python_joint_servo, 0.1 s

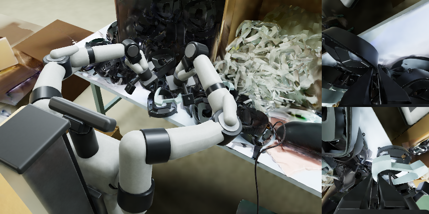R joints -71 33 -42 -96 -71 -88 -36, 468 -52 110, 27 17 -95, -69 72 -7, 11. L joints -79 35 -66 -81 -85 -64 -1, 497 78 43, 20 -32 -93, 56 82 -16, 11. Camera -304 -370 843, 63 33 -70, 46 -89 0
right.servo_j([-1.242, 0.583, -0.730, -1.669, -1.240, -1.534, -0.624])
right.gripper.move(0.011)
left.servo_j([-1.386, 0.620, -1.151, -1.413, -1.476, -1.116, -0.018])
left.gripper.move(0.011)

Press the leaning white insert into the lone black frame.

right.servo_j([-1.201, 0.552, -0.707, -1.693, -1.313, -1.561, -0.589])
right.gripper.move(0.000)
left.servo_j([-1.385, 0.620, -1.150, -1.414, -1.477, -1.117, -0.018])
left.gripper.move(0.000)
